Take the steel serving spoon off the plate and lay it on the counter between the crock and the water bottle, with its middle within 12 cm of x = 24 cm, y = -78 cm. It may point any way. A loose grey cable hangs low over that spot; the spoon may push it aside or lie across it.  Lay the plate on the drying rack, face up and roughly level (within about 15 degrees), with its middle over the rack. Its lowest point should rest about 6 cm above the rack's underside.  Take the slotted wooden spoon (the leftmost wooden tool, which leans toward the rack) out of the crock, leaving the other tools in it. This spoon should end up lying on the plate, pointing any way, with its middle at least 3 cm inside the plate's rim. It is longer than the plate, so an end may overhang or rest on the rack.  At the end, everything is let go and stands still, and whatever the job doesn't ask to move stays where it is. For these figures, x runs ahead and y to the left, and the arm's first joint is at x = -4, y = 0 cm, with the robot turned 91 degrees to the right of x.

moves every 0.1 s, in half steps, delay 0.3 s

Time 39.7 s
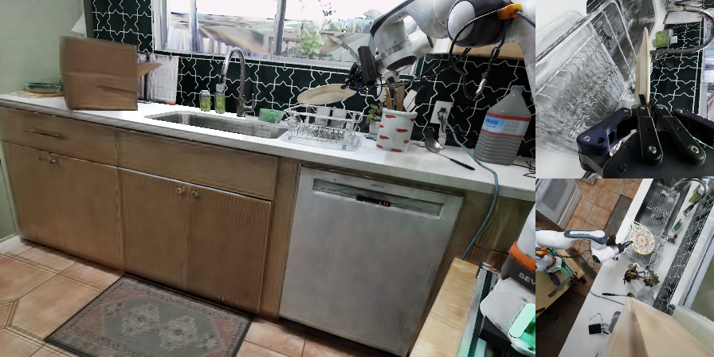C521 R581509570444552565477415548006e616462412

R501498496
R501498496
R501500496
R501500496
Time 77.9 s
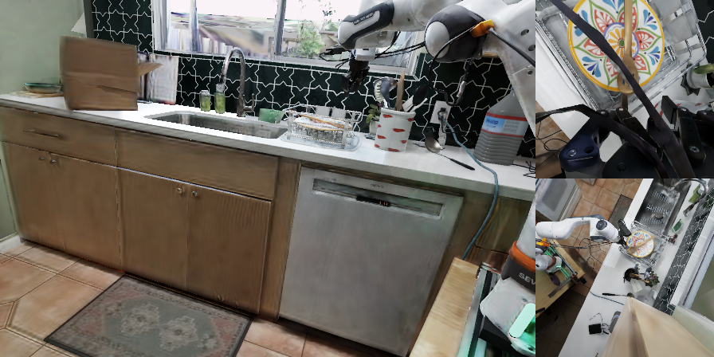C521 R588515560507588547574464556052e605468412

R499498496
hold
hold
hold
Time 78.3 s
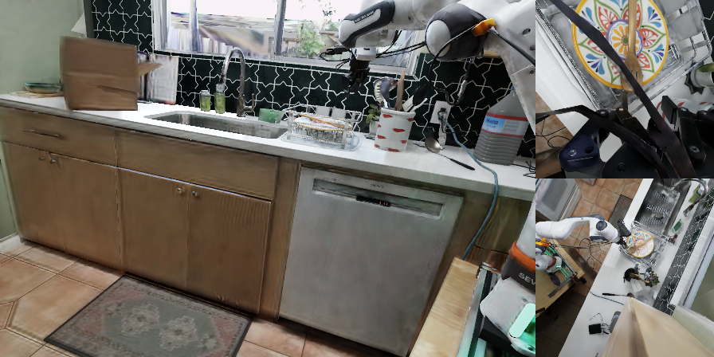C521 R588516559506589545574466558052e605467411

hold
hold
hold
hold
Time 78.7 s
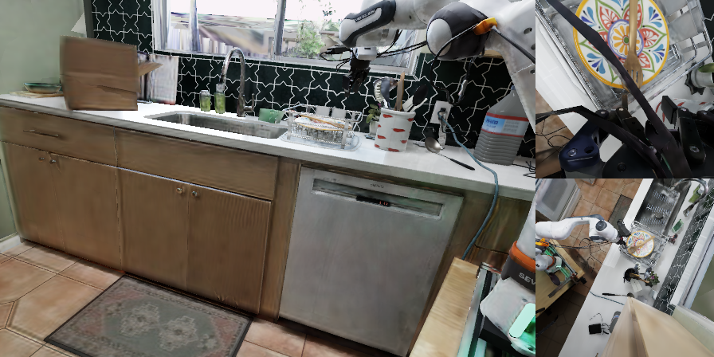C521 R588516558506589545574466558052e605467411

hold
hold
hold
hold
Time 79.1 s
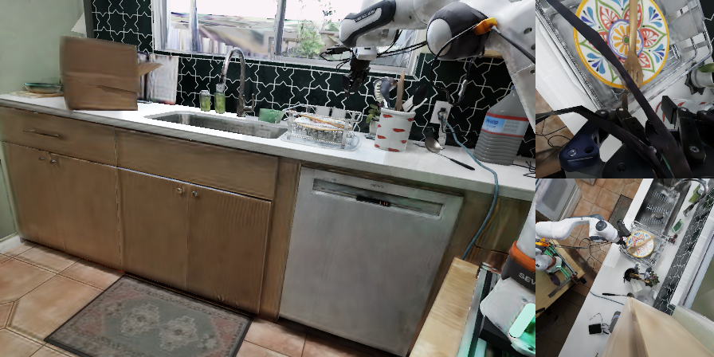C521 R588516558506589545574466558052e605467411

hold
hold
hold
hold
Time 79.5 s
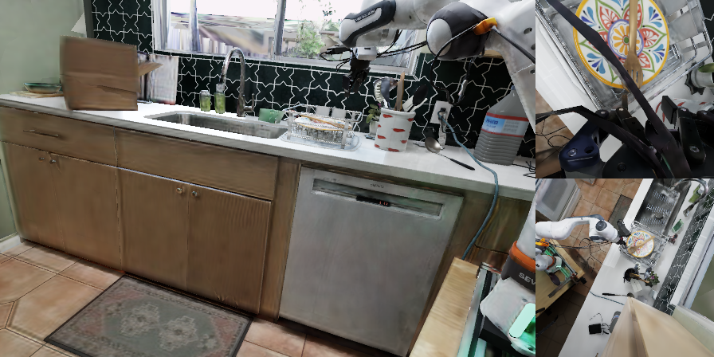C521 R588516558506589545574466558052e605467411

done
